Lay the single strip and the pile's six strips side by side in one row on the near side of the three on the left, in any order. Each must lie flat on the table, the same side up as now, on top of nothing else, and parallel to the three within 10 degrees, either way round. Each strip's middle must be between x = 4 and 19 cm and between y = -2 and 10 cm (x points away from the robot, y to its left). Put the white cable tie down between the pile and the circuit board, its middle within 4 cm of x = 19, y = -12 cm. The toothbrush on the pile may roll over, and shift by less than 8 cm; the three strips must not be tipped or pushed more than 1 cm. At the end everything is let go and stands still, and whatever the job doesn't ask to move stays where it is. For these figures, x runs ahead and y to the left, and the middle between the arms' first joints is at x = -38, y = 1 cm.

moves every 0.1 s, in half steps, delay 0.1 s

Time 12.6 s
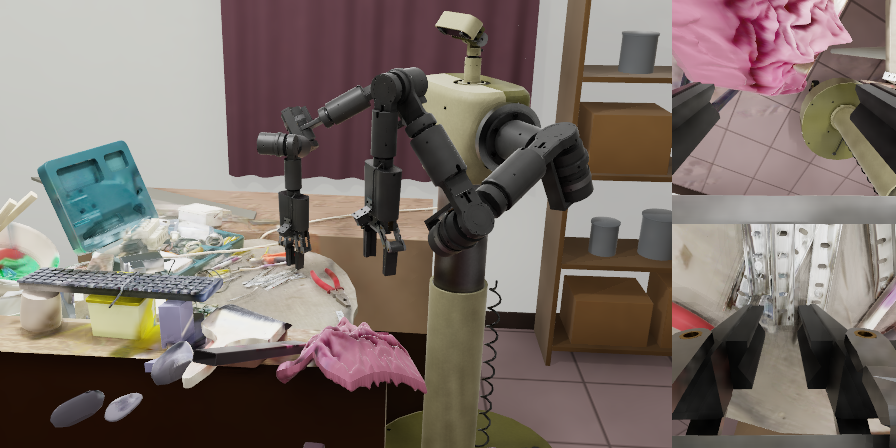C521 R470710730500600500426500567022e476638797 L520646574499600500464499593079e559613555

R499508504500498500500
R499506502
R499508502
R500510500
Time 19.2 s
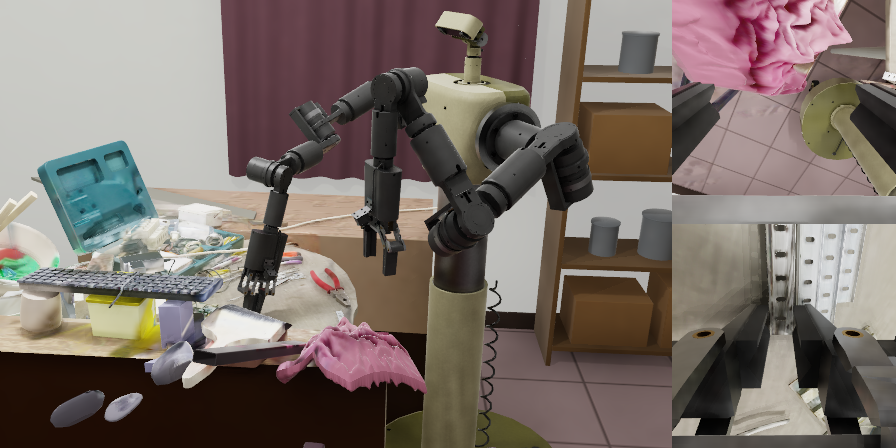C521 R446713662476595481425469442015e493622743 L520646574499600500464499593079e559613555

R500502500500500500507
R500500500500500500505
hold
hold
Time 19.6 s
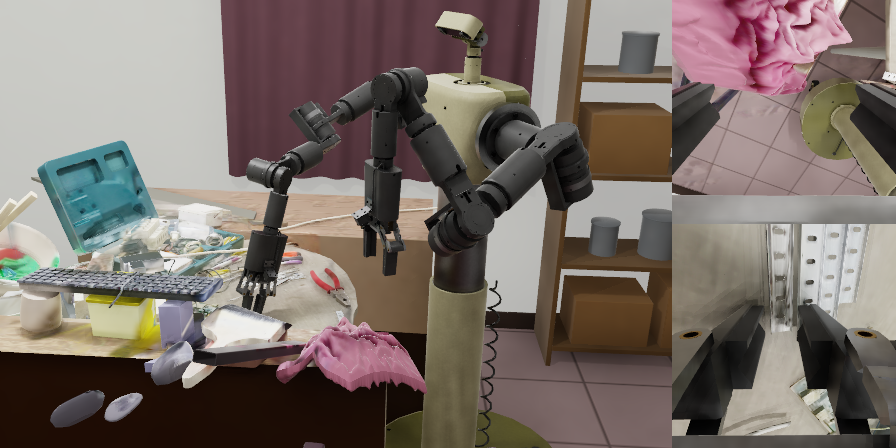C521 R446713662476595481425469442022e493622743 L520646574499600500464499593079e559613555

hold
R500492500
R500484500
R500474500
R500462500
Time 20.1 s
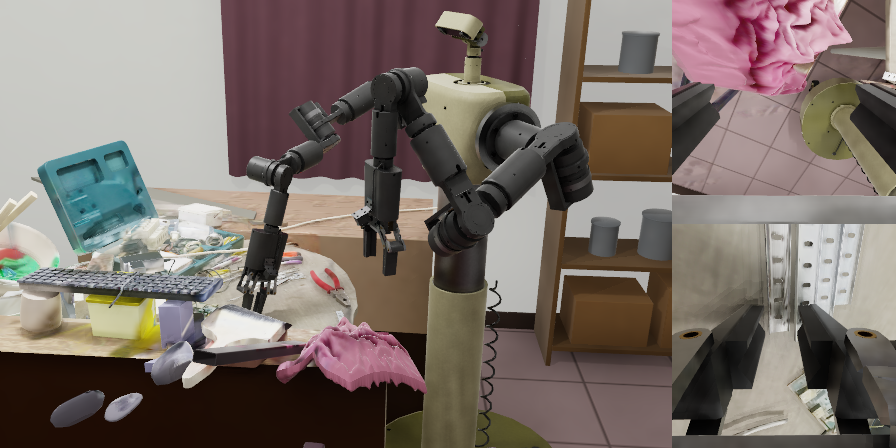C521 R446711661476595481425469441022e492621743 L520646574499600500464499593079e559613555

R500476500e493502506
R499496502
hold
hold
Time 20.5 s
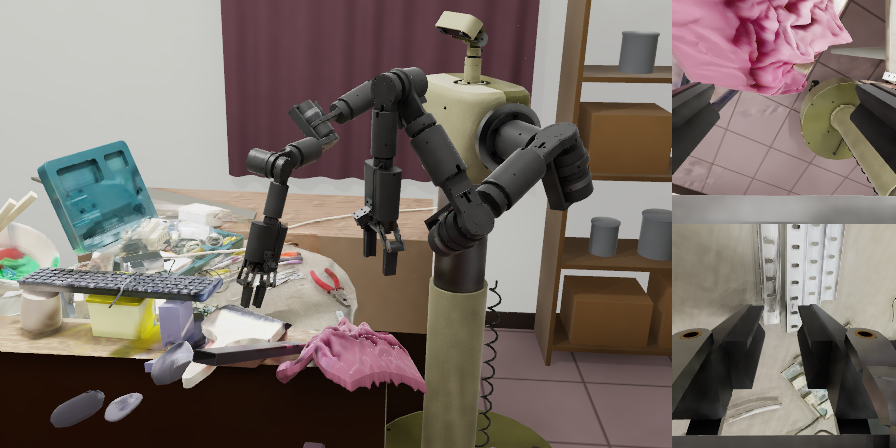C521 R446707661476595481425469442022e491621744 L520646574499600500464499593079e559613555

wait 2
R499500502500502500500e499502504
R498500506499508497500e495504509
R498500512496514494500e488508515
R497500520494518493500e481512527
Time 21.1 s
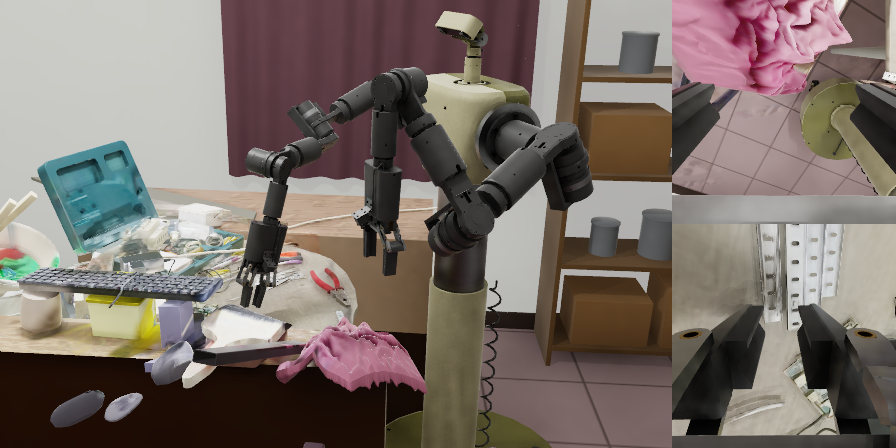C521 R446707662476595481422469445022e491622745 L520646574499600500464499593079e559613555

R495500530495524492500e477514532
R498500535493528489500e479514535
R499502542494532487500e477518540
R500504551495536485500e477518545
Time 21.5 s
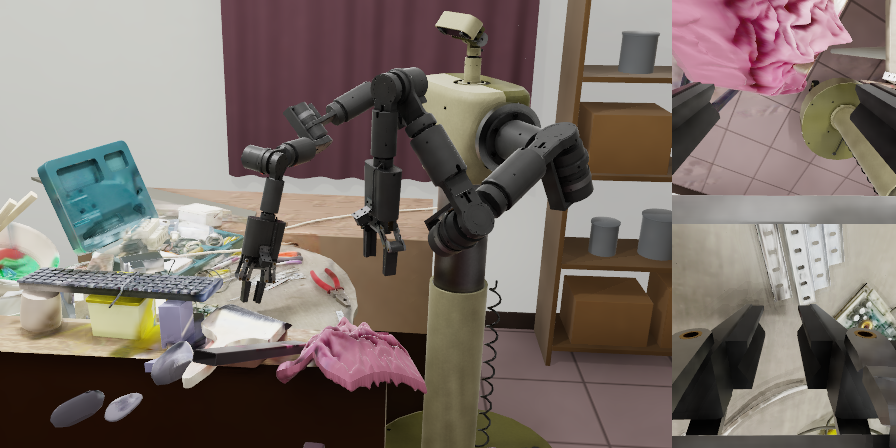C521 R445707668479596480411473463022e486625752 L520646574499600500464499593079e559613555

R503504556495538485500e475520550
R506504564495540483500e475520557
R510504572497542484500e475520561
R514504578499542485500e478520565
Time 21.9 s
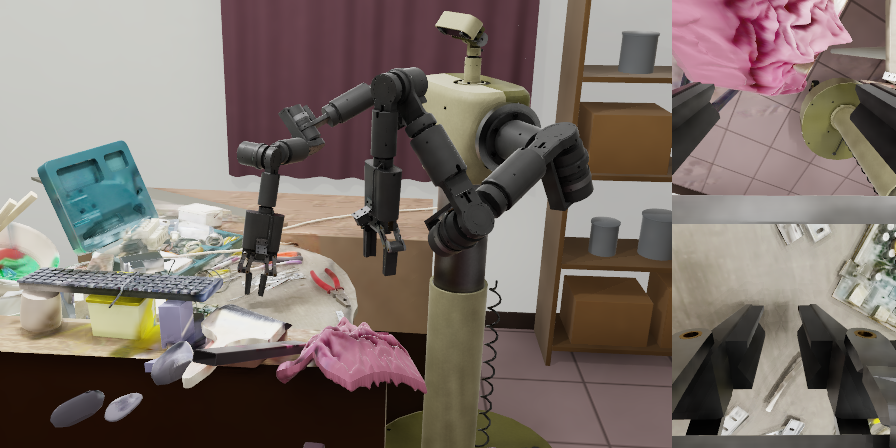C521 R446707679484597481402482488022e481628761 L520646574499600500464499593079e559613555

R517504581501540485500e480520565
R521506587501542485500e483518568
R525506588503542486500e485516569
R528508591505540487500e488514566
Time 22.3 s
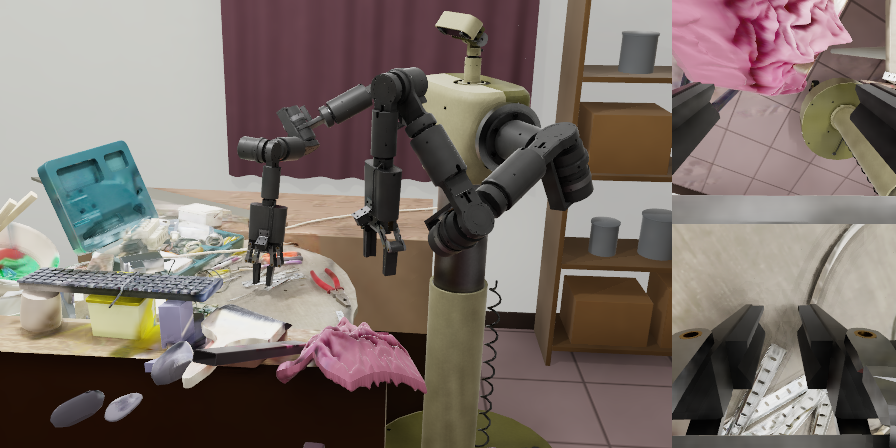C521 R450708696490598485402493521022e477632775 L520646574499600500464499593079e559613555

R531506590506536489500e493512566
R531506588508534490500e494510562
R533504585507532492500e496508556
R530502579508530495500e500506553
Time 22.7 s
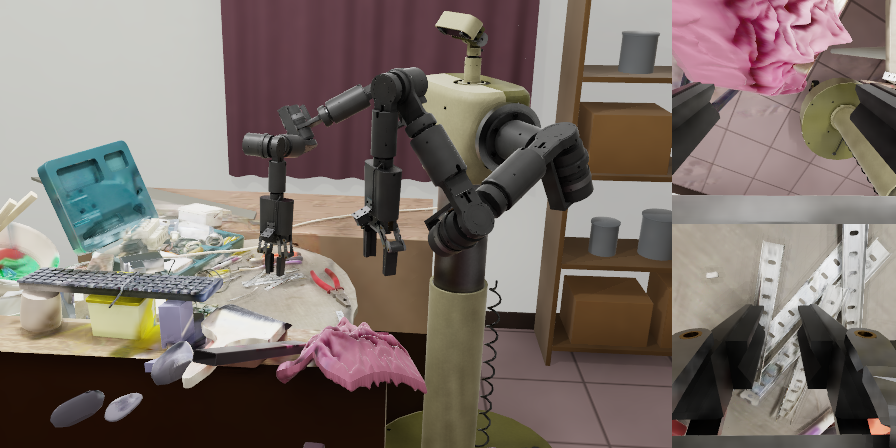C521 R458709717496600492414500551022e475635790 L520646574499600500464499593079e559613555

R527504572508526495500e501504545
R525502560507520494500e501502539
R520502550506516496500e502502530
R514500537505512498500e501502522
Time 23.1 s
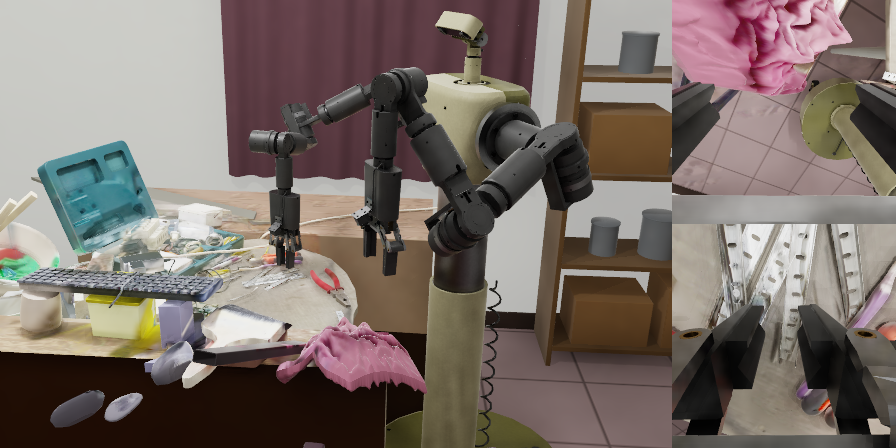C521 R464709731499600498425501566022e475636800 L520646574499600500464499593079e559613555

R509500522504506500500e500500511
R504500508e500500504
hold
hold
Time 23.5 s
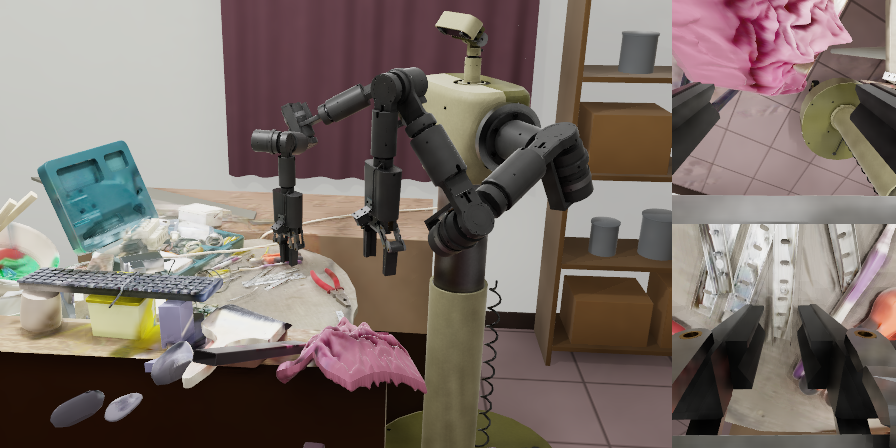C521 R466709735500600500427500569022e476636802 L520646574499600500464499593079e559613555

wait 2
R501508503500502500500
R503516503
R502518505500502500500
R501512503
R500510500
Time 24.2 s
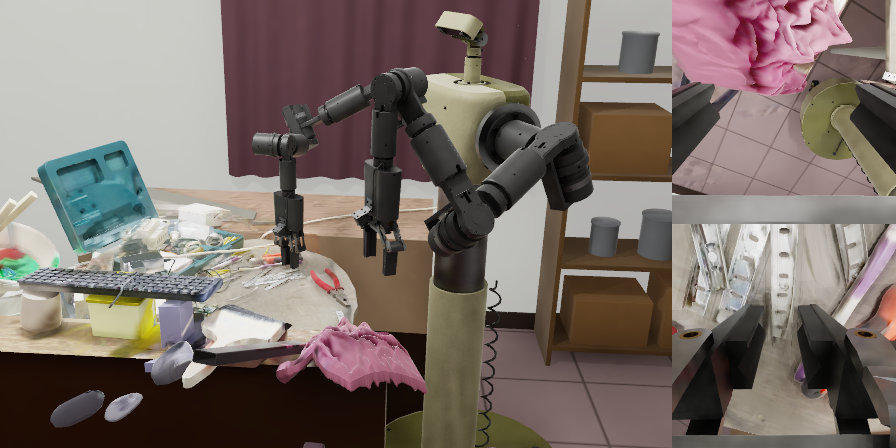C521 R466712735500600501428500569022e476637803 L520646574499600500464499593079e559613555

R500514500
R500510500
R500504500
R498504499
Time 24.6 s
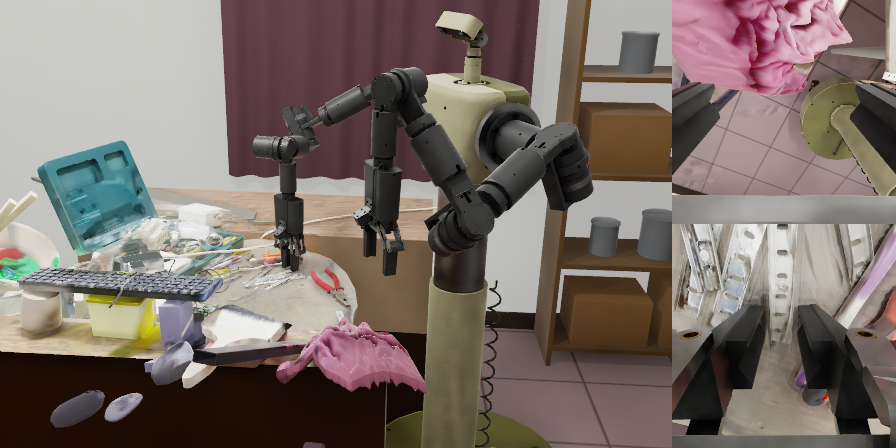C521 R466714736500600501428500570022e477638803 L520646574499600500464499593079e559613555

R495504496
R492502493
R491500490
R494498493
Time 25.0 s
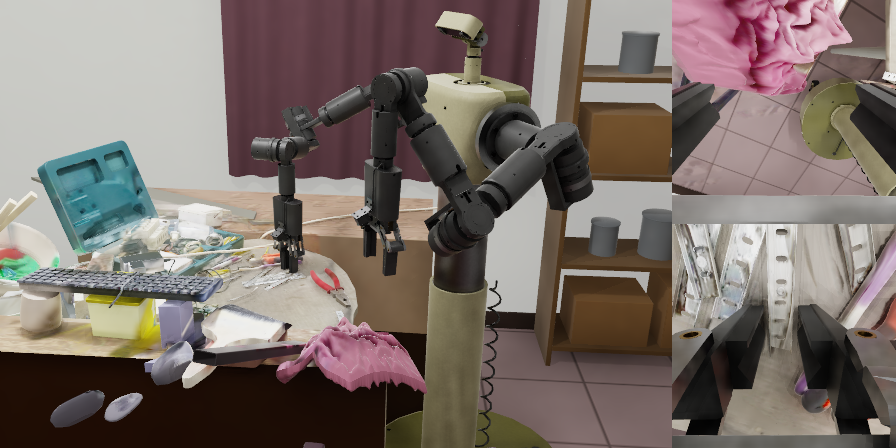C521 R466715735500600501429500570022e477638802 L520646574499600500464499593079e559613555

R496500494
R494500493
R494498493
R494500493
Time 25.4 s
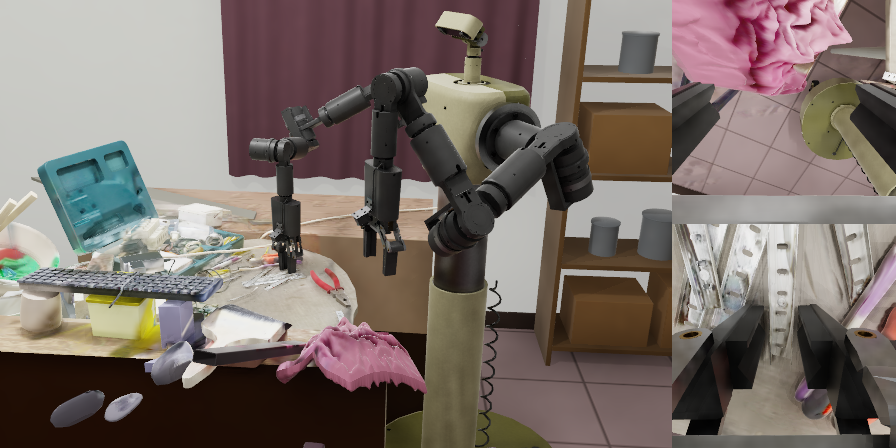C521 R464715734500600501429500570022e477638801 L520646574499600500464499593079e559613555

R496500494
R497500497
R498502499
R500504500
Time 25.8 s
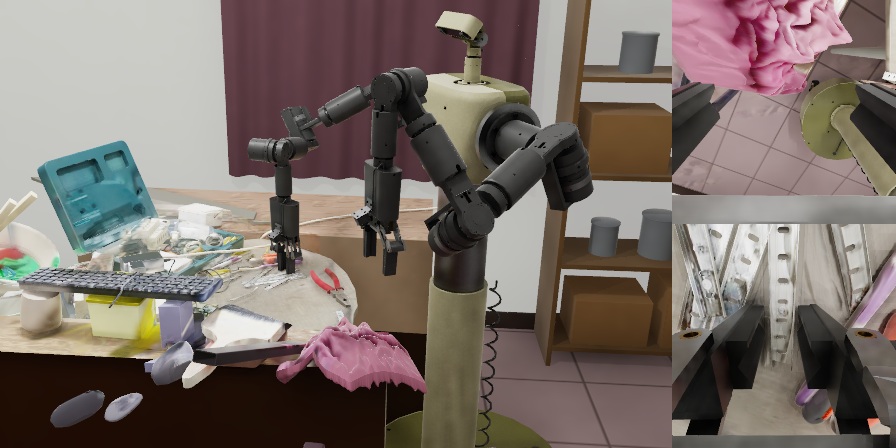C521 R464715733500600501429500570022e476638800 L520646574499600500464499593079e559613555

R500504500
R498504499
R500504500
R500504500
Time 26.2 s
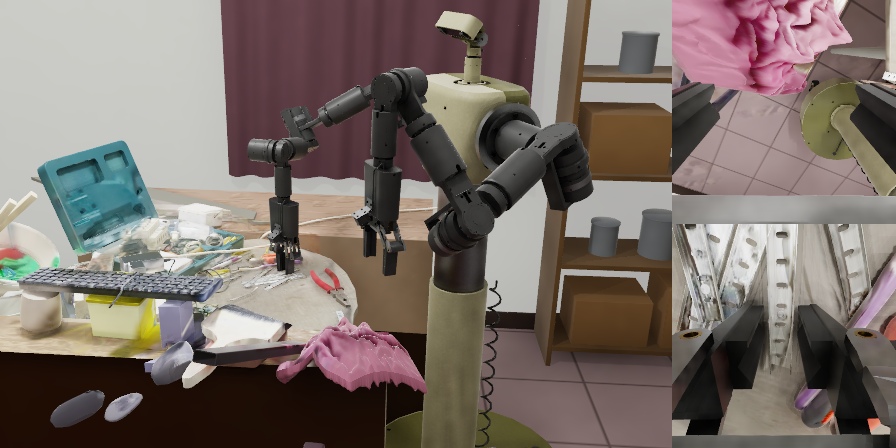C521 R463715732500600501429500570022e476638800 L520646574499600500464499593079e559613555

R500506500
R500506500
R500500500
hold
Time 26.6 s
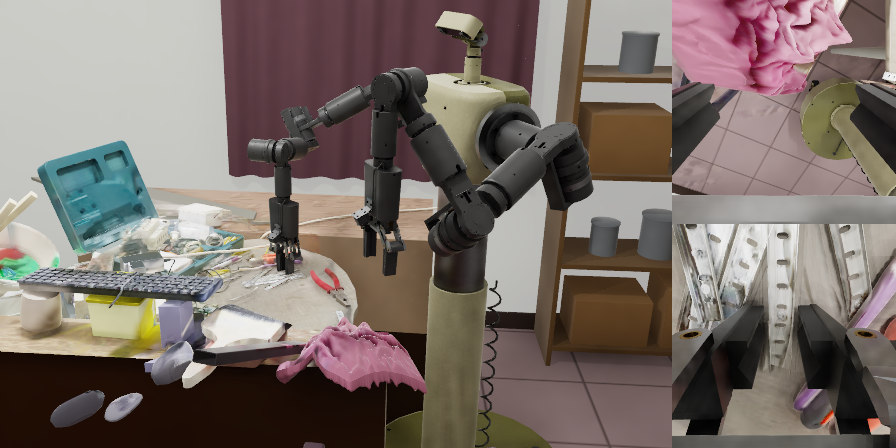C521 R463716732500600501428500569022e477638800 L520646574499600500464499593079e559613555

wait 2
R500500500500500500487
R500500500500500500487
R500492500500500500491
R499484502
R499468502
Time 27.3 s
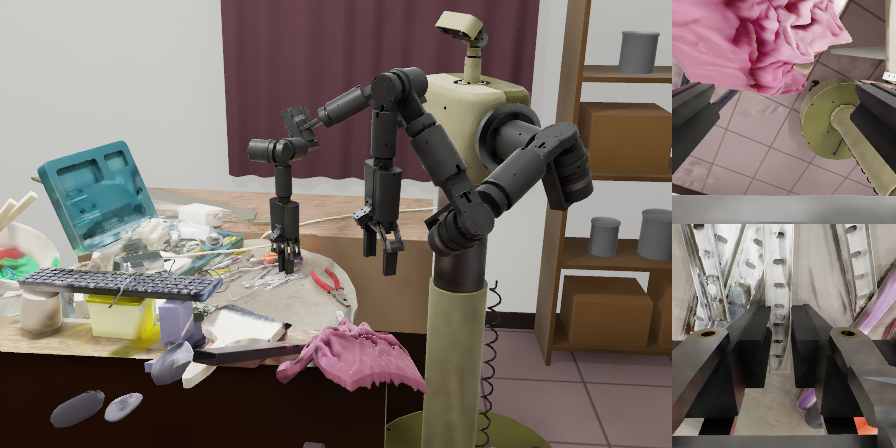C521 R464715732500600500428500569013e476638799 L520646574499600500464499593079e559613555

R500454500
R500470500500500500505
R498492499
hold
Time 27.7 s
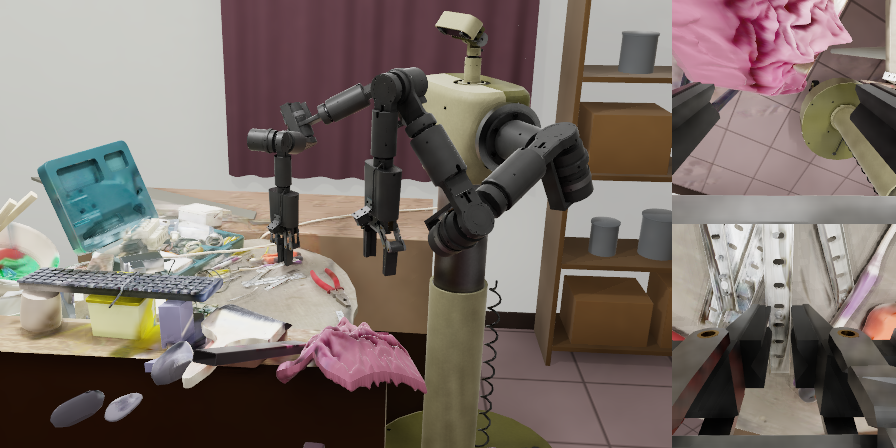C521 R463708732500600500428500569013e475635799 L520646574499600500464499593079e559613555

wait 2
R499500497e501500498
R495502485497494501500e499500491
R490502469497488503500e501500481
R487502455495482502500e501498468
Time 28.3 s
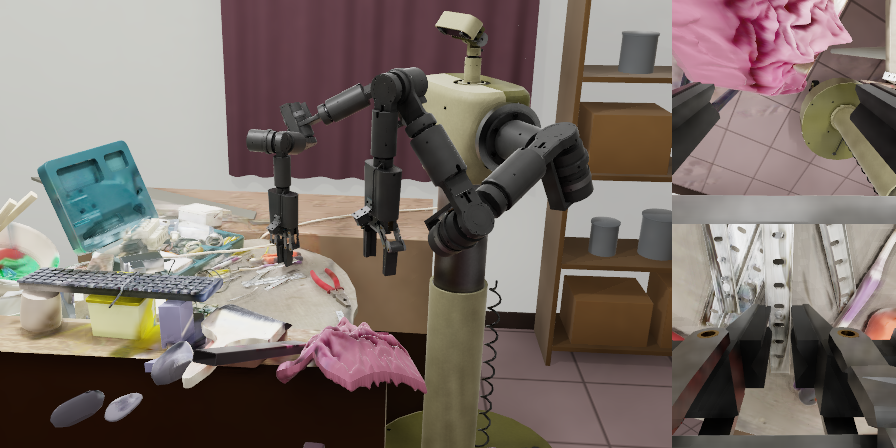C521 R463709730500600500426500567013e475635798 L520646574499600500464499593079e559613555

R485500443493478502500e501496462
R480500433494474504500e501496451
R479502424493470506500e504494444
R480502416493466506500e505492440
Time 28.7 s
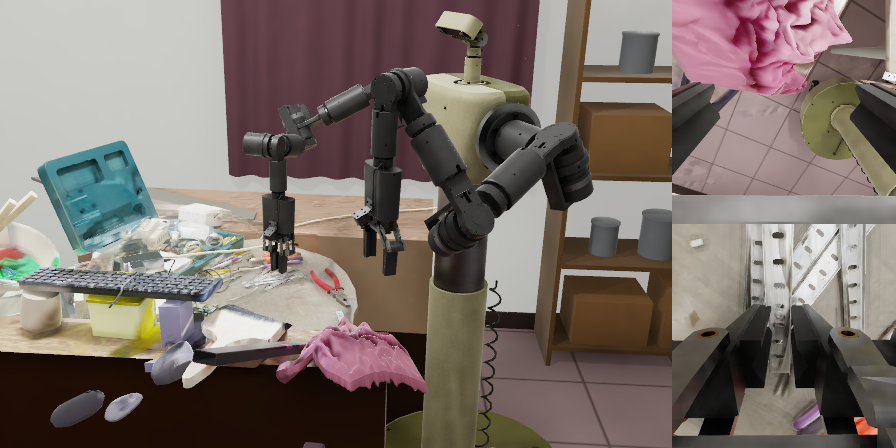C521 R459709718498600495415501552013e475634789 L520646574499600500464499593079e559613555

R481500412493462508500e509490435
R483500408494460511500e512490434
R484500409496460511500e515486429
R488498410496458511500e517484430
